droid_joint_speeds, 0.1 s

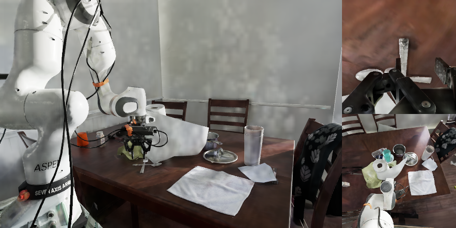R joints 45 13 -22 -149 20 161 -40, 408 148 78, -1 3 -100, -71 71 3, 50. Camera -118 -631 478, 68 70 -20, 71 -70 -3

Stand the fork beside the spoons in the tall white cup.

[-0.24, 0.05, 0.24, 0.00, 0.19, 0.11, -0.19, 0.41]
